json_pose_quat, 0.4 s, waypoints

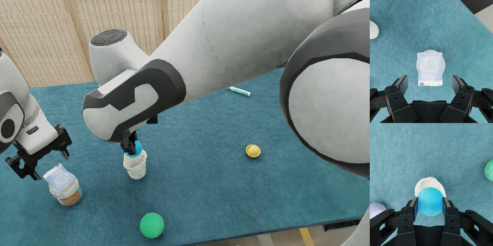R 427 105 156, 0 1 -100, -100 0 0, 37. L 362 302 166, -1 0 -100, -72 69 1, 70. Camera -29 -12 771, 65 -4 -76, -6 -100 0
{"right": {"position": [0.427, 0.105, 0.156], "rotation": [0.003, -0.708, 0.706, 0.004], "gripper": 0.037}, "left": {"position": [0.362, 0.302, 0.166], "rotation": [0.002, 0.393, -0.920, -0.002], "gripper": 0.070}}

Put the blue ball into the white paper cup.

{"right": {"position": [0.432, 0.109, 0.147], "rotation": [0.002, -0.708, 0.706, 0.002], "gripper": 0.000}, "left": {"position": [0.361, 0.302, 0.166], "rotation": [0.001, 0.393, -0.920, -0.002]}}
